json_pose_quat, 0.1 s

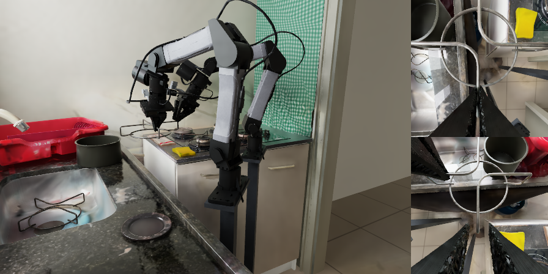R 281 -41 168, 41 43 -80, 71 -70 -1, 34. L 302 88 153, 24 -25 -94, -69 -72 1, 5. Camera -186 922 348, 33 -91 -23, -94 -34 0
{"right": {"position": [0.281, -0.041, 0.168], "rotation": [0.128, -0.877, -0.363, -0.288], "gripper": 0.034}, "left": {"position": [0.302, 0.088, 0.153], "rotation": [0.070, 0.913, -0.367, 0.162], "gripper": 0.005}}

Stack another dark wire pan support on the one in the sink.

{"right": {"position": [0.256, -0.076, 0.176], "rotation": [0.115, -0.890, -0.328, -0.296]}, "left": {"position": [0.332, 0.123, 0.156], "rotation": [0.070, 0.913, -0.365, 0.168], "gripper": 0.000}}
